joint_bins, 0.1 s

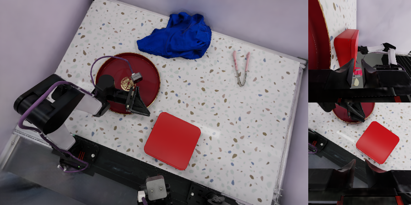R joints 107 72 64 -63 52 66, 39 -39 199, 70 42 -58, 51 -86 1, 31. L joints -15 113 26 70 68 -76, 244 65 86, 12 -99 -10, 5 -10 99, 22. Camera 153 0 757, 20 8 -98, 35 -94 0

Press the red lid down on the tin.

100 129 128 140 102 102 56 136 108 130 97 136 138 117
